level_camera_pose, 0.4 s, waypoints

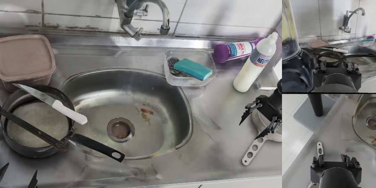R 496 774 507, -17 98 -13, -68 -2 74, 60. L -107 707 294, 16 31 94, 99 0 -17, 62. Camera 976, 17 78 60, 98 -21 0
R624694377483598487432498574060 L473677323516531594599500483062

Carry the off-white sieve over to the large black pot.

R641701378489599487424500565061
